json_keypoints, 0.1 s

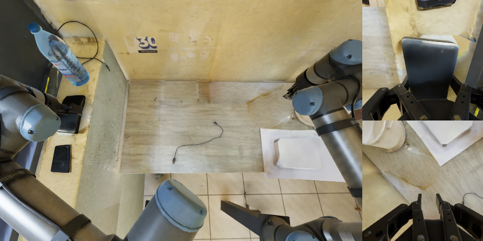R 631 -235 328, 12 -7 -99, -83 54 -14, 31. L 399 677 379, 18 2 -98, -12 99 0, 80. Camera 203 238 991, 34 1 -94, 11 -99 3
{"right": {"points": [616.4, -225.9, 447.2, 652.2, -248.4, 332.0, 609.5, -220.7, 324.8]}, "left": {"points": [377.7, 675.3, 497.2, 392.6, 727.1, 378.8, 405.1, 627.8, 379.3]}}

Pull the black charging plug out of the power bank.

{"right": {"points": [616.4, -225.6, 447.1, 652.4, -248.4, 332.0, 609.4, -220.5, 324.7]}, "left": {"points": [377.7, 675.3, 493.7, 395.0, 707.3, 375.5, 402.6, 647.5, 375.7]}}
